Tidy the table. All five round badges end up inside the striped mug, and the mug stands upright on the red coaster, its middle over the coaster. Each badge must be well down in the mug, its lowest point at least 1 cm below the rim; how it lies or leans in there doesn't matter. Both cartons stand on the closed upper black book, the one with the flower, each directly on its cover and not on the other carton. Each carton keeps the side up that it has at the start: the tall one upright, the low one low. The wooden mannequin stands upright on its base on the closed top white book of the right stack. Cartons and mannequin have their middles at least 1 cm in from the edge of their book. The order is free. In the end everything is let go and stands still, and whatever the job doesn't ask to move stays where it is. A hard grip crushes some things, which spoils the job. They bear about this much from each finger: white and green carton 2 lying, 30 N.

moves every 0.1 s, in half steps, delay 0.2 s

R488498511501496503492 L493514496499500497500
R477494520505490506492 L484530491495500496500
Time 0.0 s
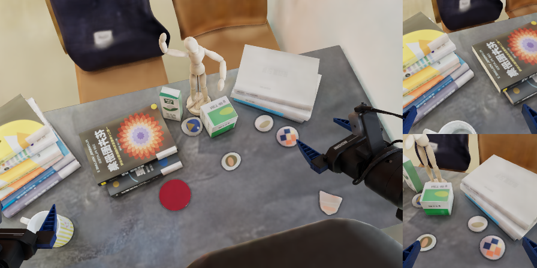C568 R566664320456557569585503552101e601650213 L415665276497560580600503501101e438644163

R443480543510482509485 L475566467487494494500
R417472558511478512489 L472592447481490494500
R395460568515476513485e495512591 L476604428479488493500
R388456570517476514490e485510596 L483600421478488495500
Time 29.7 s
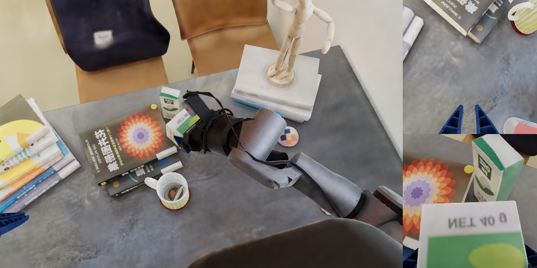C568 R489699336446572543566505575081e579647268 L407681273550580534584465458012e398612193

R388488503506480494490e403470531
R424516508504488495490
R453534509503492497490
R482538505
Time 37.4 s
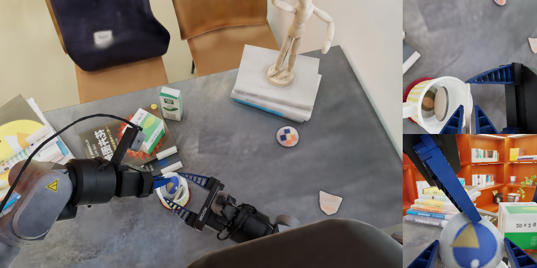C568 R485690295411495545545500589064e597652248 L483686296567570525573443463011e412633220

L500498500501500498495
hold
R500500500500500500519
R500500500500500500519 L500500500500498500509
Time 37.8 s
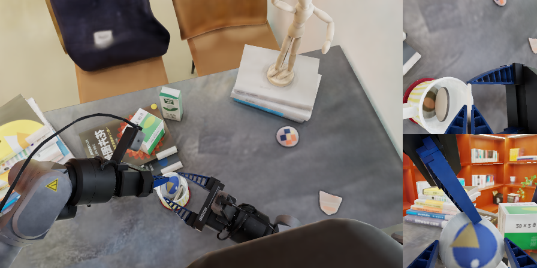C568 R485690295411495545545500589064e597652248 L483686296567570525573443462004e412633220

R515502492500500500511 L499506502504498508500
R529502486 L499514502506500514500
R569510473499498496500 L502530501511502524500
R599514464496498492500 L503540503517502534500
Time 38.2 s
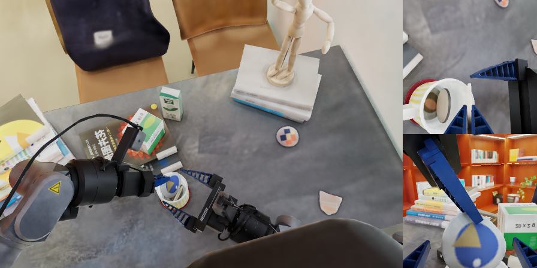C568 R486690294411494545545500589082e599650248 L483687297565571527575446462004e412633220

R623524469493498483500 L504546499513502525500
R627526476490496478500 L506548500508502513500
R631528488487496473500 L501552496503500505500
R632528493486496471500 L503548497
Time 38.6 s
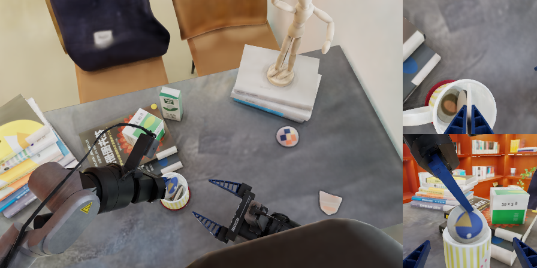C568 R506693289410503543543499590082e613642246 L483695298551579534583464458004e413634220

R633528495487496469500 L501528498498500499514
R633528495487496469500e551410503 L501510498499500502507
R633528495487496469500e541414502 Le506508495
R634526500487498467500 Le506508495
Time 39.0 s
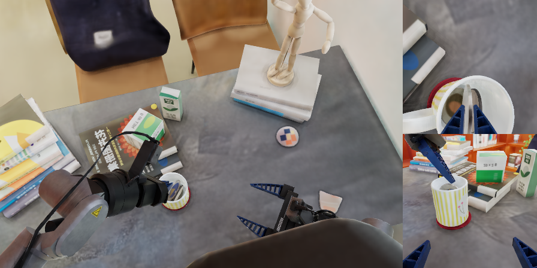C568 R533699288412525539541500591082e627624248 L483702297550580534584466457011e415637219

R634524500487498467500 L500494500497498495500
R633524495487498467500 L496488499495500490500
R636526494487498467495 L488472498491500482500
R635524496487496467495 L482458498487498475500
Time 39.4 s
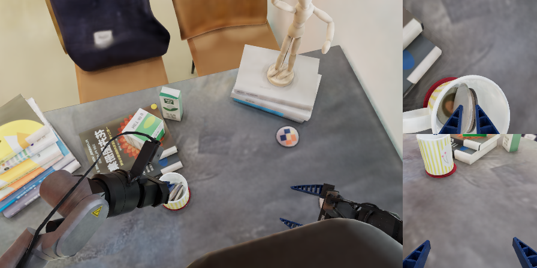C568 R559704287419548534539500592082e633607250 L484702297552579532583463457012e416638219

R632524499489496467500 L475446501487498475500
R631524503489498467500 L471440497488498477500
R602526502490500472500 L471432497495498488504
R572526505493498477500 L470430497
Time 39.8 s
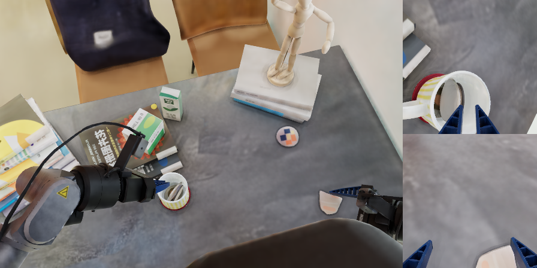C568 R586709286432568528538500593077e634596252 L481692295565571525574445462012e413634219

R530524505496498486500 L478442495
R505524510498500493500 L484458499
R492516504 L490480497
R497506501 L496494501
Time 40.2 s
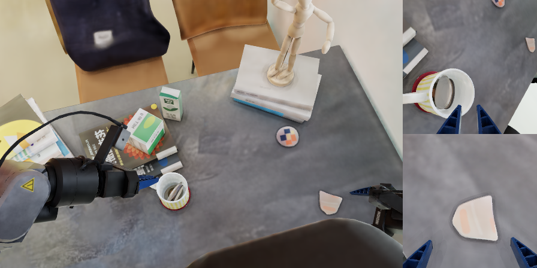C568 R599715287443578524538500593077e634594254 L476680295568569525573442463015e408629217

hold
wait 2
R494510506
R486520512
R471532518
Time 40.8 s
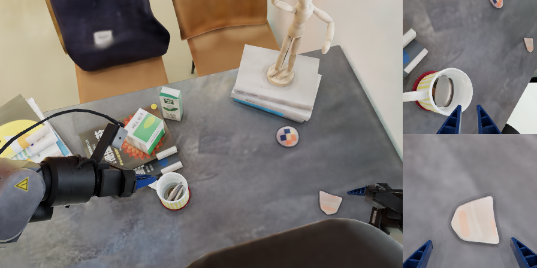C568 R598716288443579523538500593077e634596254 L475678295567569525573443463015e408628217

R464540520
R471530514
R485516508
R497512503
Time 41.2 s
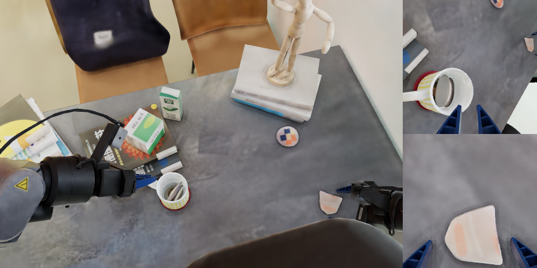C568 R593723291443579523538500593077e632602255 L475678295567569525573443463015e408628217

R497512501
R500508500500500500466
R500502500501500498466
R499502497500500500480
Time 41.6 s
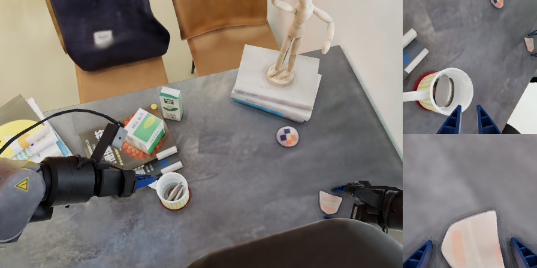C568 R592725292443578524538500593071e632605256 L475678295567569525573443463015e408628217

R501504496500500500487
R499486496500500500487
R495468496499500502487
R472450502503500509490
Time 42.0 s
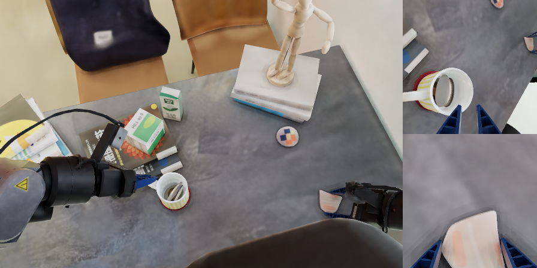C568 R591725292443578524537499593058e632605256 L475678295567569525573443463015e408628217

R451442504507500517490
R408444499510500528490
R383452499512502535490
R363458497513502538490
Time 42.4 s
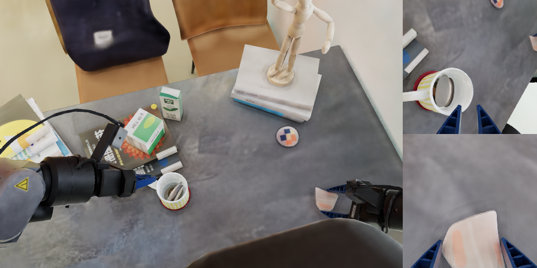C568 R583715292436572526537499593058e633601254 L475678295567569525573443463015e408628217

R361462497513502538490
R361460497513502538490
R361460497513504538490
R363458497514504536490
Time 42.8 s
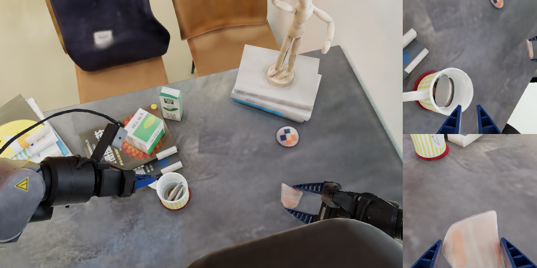C568 R557707292420551533538499593058e632610251 L475678295567569525573443463015e408628217

R363458497514504536490
R364456500512504535490e454594465
R365456498513506533490e442596463
R367458503513508531490
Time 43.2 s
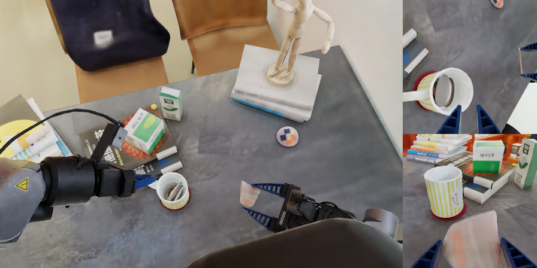C568 R528699291411525538539499592058e626626246 L475678295567569525573443463015e408628217

R366462500511506531490
R371472512511504524490
R377482518511504520490
R412494521507502513490
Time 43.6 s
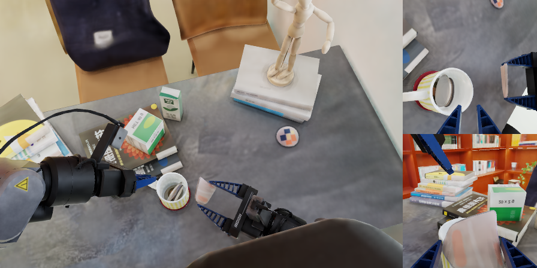C568 R504692291410505543543500590058e613643241 L475678295567569525573443463015e408628217

R444504518
R477506514
R491498503
hold
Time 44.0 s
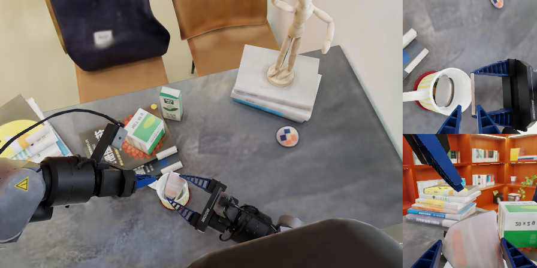C568 R485690294411495544545500590058e598653243 L475678295567569525573443463015e408628217

hold
R500500500500502500509 L506508500
L515516500
L530532503
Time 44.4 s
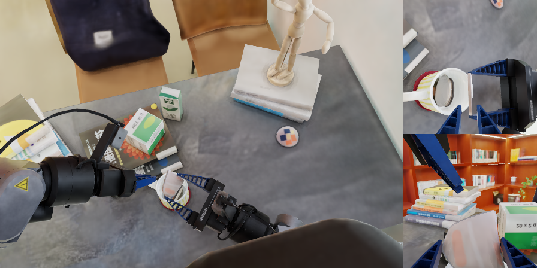C568 R485690295411495544544500590058e597653243 L475678295567569525573443463015e408628217

L542544507
L537536507498500499495
L525524508500500500495
L511510505500500500495
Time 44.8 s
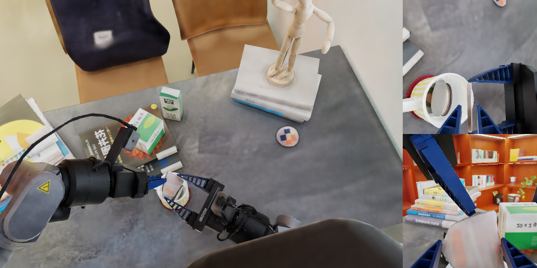C568 R485690294411494545545500589058e597653243 L481685296567570525573443463014e411632219

L506504500500502500495
L502500501500500500495
L502500501500500500495
hold
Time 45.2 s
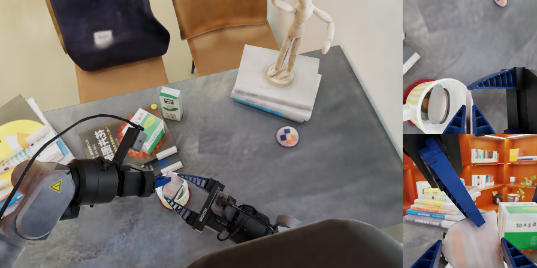C568 R485690295411495545545499589058e597653243 L484687297567570525573443463005e413634220

hold
R500500500500500500518
R500500500500500500519 L501500498501500498509
R517500493500500500511 L500500500505500506500
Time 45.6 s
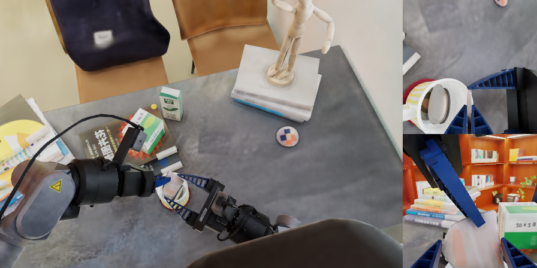C568 R485690295411495545545499589062e597653243 L484687297567570525573443463004e413634220

R534502485 L500504500506500514500
R567512481495500494500 L503506499514502528500
R590516480491502489500 L503506499521502540500
R609524507481506480500 L505506497524502545500
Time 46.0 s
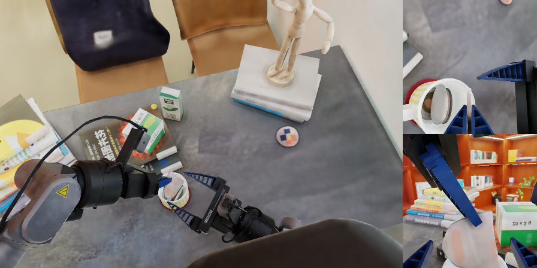C568 R489690293411495545545500589076e601651242 L484688297562574528577450462004e412633221

R613528533475510471500 L505506497524502545500
R614524556472514468500 L510508495525504548500
R610526563470516468500 L512508495525504548500
R608524569472516468500 L512512495525502548500
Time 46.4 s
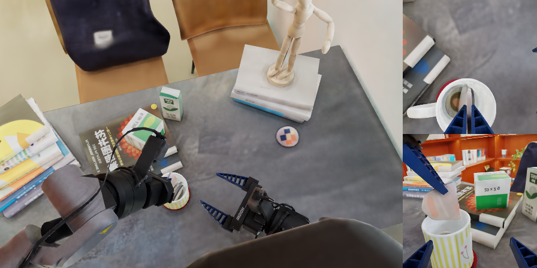C568 R510696296414516549550506586076e616641239 L483690297535584542589485457004e414634224

R606522571474516469500 L512514495523502549500
R604520570474516469505 L513516493518504537500
R605520568474518469505 L512516495513504525500e524490545
R605520568475520467505 L501530496506500514500e509480538
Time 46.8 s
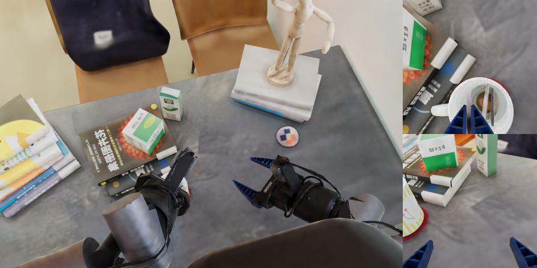C568 R532702310427546551562510578077e624632238 L485693297506583556587523457004e423639230

R606518569475520467500 L499534504503502509500
R603514572477522468500e498488546 L498542499
R606516577477522466500 L501544498
R584518566481520467500 L499530497500500500514e500494508
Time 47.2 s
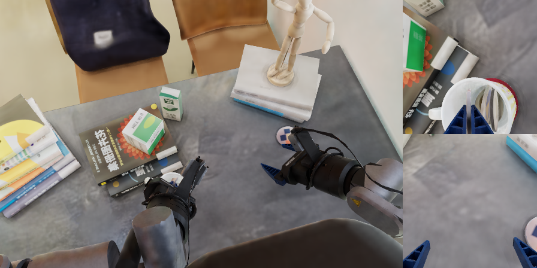C568 R554707322449571548574510566082e625630241 L485698296498580560584534457004e426638235

R566520558484518472500 L499510497500500500507e497486516
R527524540490510484500 L497498503
R506526529496506492500
R496516511 L496500499495500494500
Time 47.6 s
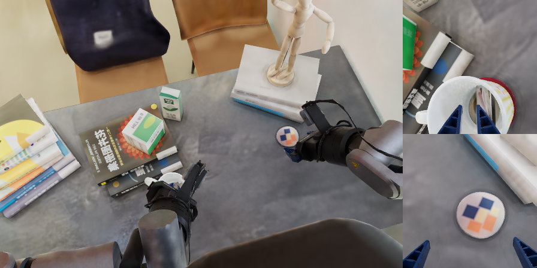C568 R570712333472586542584501554082e622629252 L486703296498580560584534457013e426638236

R499504504 L496498499493500487500
L491488501487498473500
L492484500480498462500
L484478505480498458500
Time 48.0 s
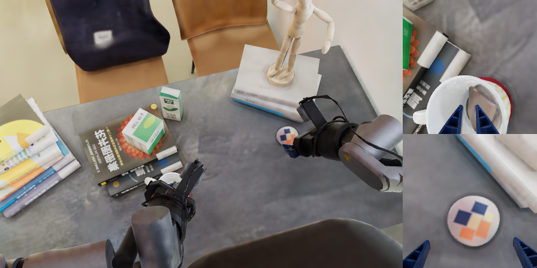C568 R570715336474587541585500553082e620631254 L486703295505582556586525455012e423635235

L486476504478498456500
L480478504480496458500
L483478507481496461500
L483478507484498464500
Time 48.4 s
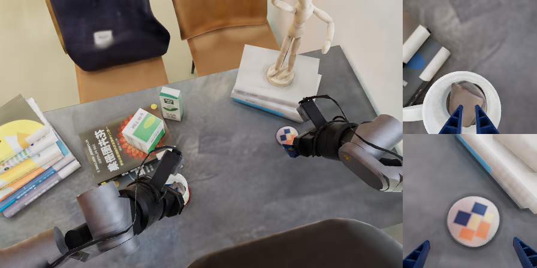C568 R570715336474587541585500553082e620631255 L486700294529585544588494454012e412627230

L483478507485498466500e482478484
L484478505485496468500e488490484
L484474505483496467500
L480470504485496474500
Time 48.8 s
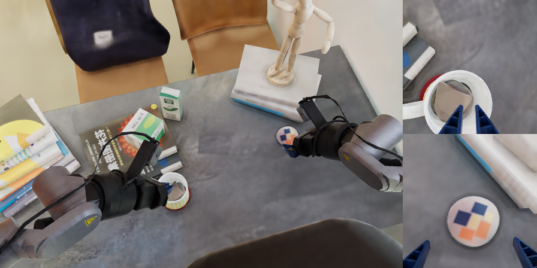C568 R570715336474587541585500553082e620631255 L484695294555578531581461457012e406620226

L478468504489496480500
L474454502495498488504
L466442502
L472446504
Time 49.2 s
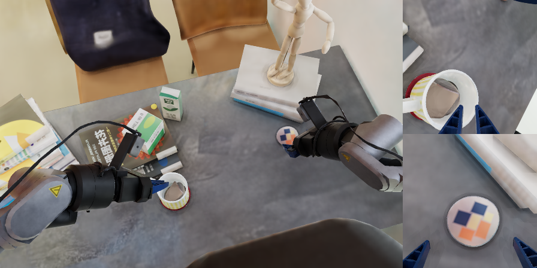C568 R570715336474587541585500553082e620631255 L481688294567570525573443462012e405618223

L479456502
L489476501
L495490503
hold
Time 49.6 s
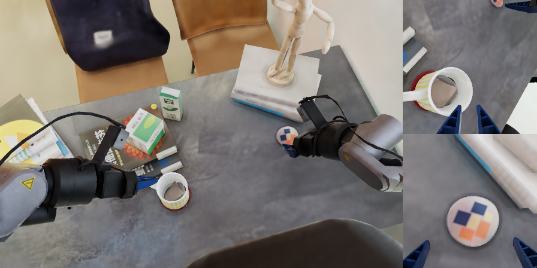C568 R570715336474587541585500553082e620631255 L476680294568569525573442463015e402614221

hold
R497512510 L501500503493504502500
R494526519 L503500505486506504500
R483540528 L507498511471512512500
R478548531 L507498513459518517500
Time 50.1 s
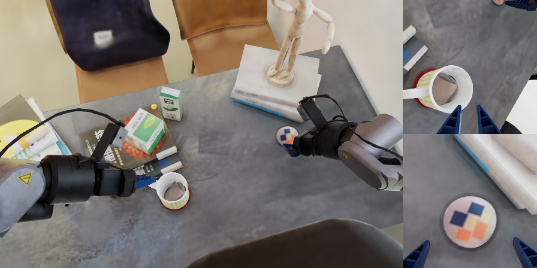C568 R571716337475588541585499553082e618632256 L475678294567571522573442464015e403613224

R479534521 L509488519461522519500
R484518510 L505490516461520519500
R492512506 L506492514473514513500
R494512500 L503494511486508506500
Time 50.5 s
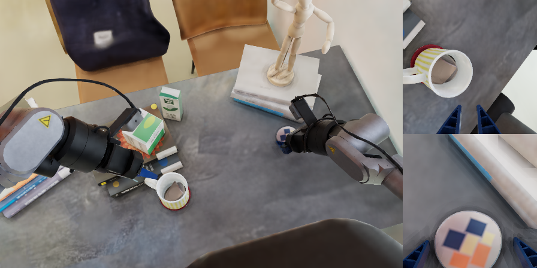C568 R568724342475588541585499553082e612636259 L476678296559580492576442471015e413611242

R494508498501500503470 L499500504495502503500e516478522
R495506494500498500470 Le501474509
R500506494498498499482 L494502500
R500506494498500499485 L496502501
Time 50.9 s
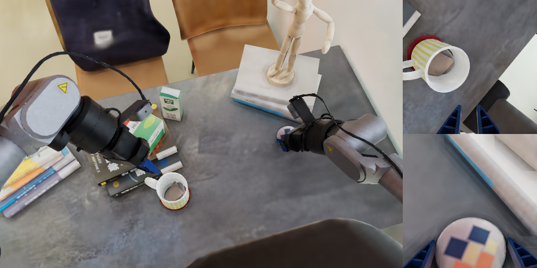C568 R567725343474587542585500553071e611637260 L477677297556581481576441473015e421608252

R498490493500500500485
R497474491500498500485
R479452487506494508490 Le502478507
R462440482512490514490 Le502476507
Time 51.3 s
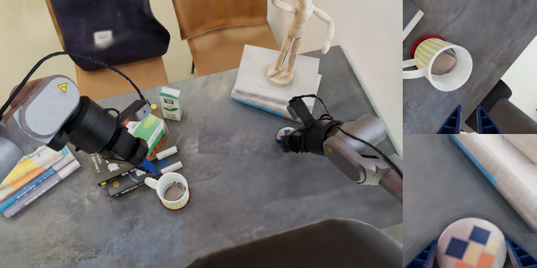C568 R567724342474587542585500553068e612637259 L476677297555582481577442473015e421606252

R430444455521484521490 L494500500
R408448438525478527490
R398458422522476530490
R398460424522476530490e504518432
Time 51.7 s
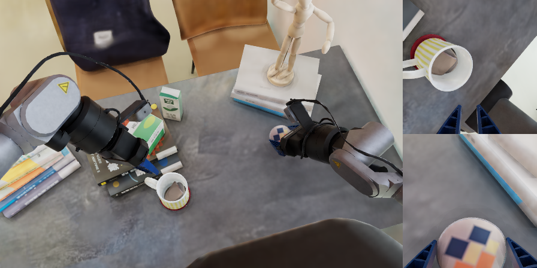C568 R556713336461578548579502561068e618635252 L476677297554582481577442473015e421604253

R397462422522476530490e499518441 Le504480508
R396460424522478532490 Le506480508
R397462422522476532490
R397462422520476529490
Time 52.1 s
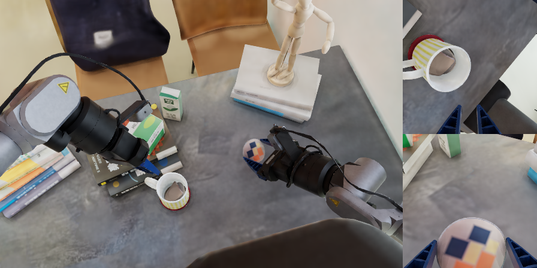C568 R537705324440561551567505574068e619637241 L477677297555581481577442473015e420602253

R400460423521476527490
R396454424520474529490
R395458428521474527490
R393460433521474527490 Le506484508
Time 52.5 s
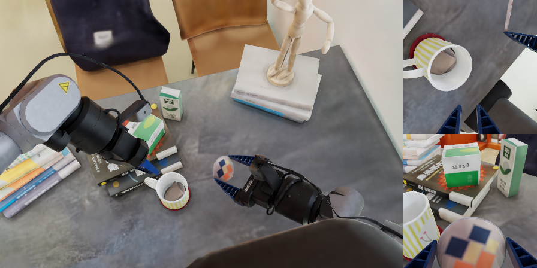C568 R513695306418535546550505586068e619638242 L476677297555582481577442473015e421601253

R397472455516478524490 Le506484508
R405486477513484519490
R427496498509492511490
R448504507503496505490
